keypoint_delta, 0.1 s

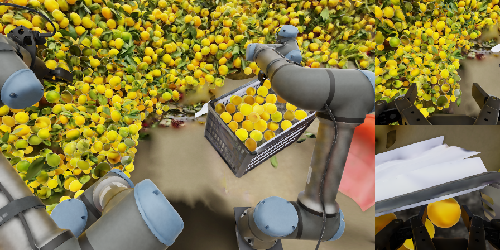R 449 853 875, 0 100 0, 96 0 30, 59. L -415 523 523, 1 88 47, 100 -2 2, 87. Camera 1125, 2 82 57, 100 -2 0

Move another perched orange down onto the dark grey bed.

R499467499491500495507501503 L500500500505500500496500500
